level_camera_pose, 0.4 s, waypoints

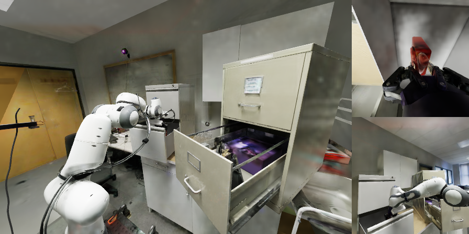R -144 406 1065, 10 97 24, -90 -1 44, 48. Camera 639, -1 24 97, 100 5 0
R464602516510597524410499544048

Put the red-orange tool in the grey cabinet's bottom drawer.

R466607519511597523411500545008
